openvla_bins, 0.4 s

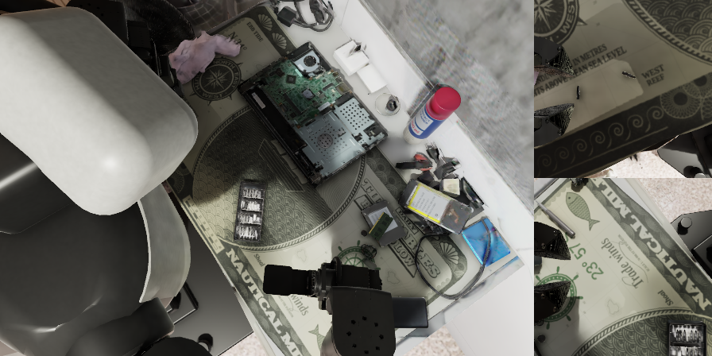R 123 230 827, 1 28 96, 9 -96 27, 27. L -255 -200 1033, 1 27 96, -99 17 -4, 34. Camera 964, 0 -28 -96

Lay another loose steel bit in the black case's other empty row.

128 128 128 128 128 128 73 127 132 133 129 128 131 92
